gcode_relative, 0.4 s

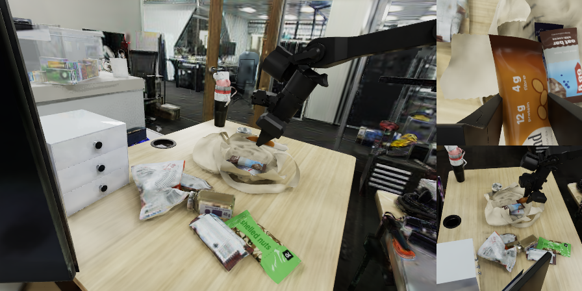R 471 -118 133, 40 2 -92, 4 -100 0, 30. Camera 348 433 343, 38 -84 -39, -89 -45 10

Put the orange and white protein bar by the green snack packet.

G91 G1 X-50.2 Y97.6 Z-15.0 A-3.1 B5.1 C-15.8 S24.5
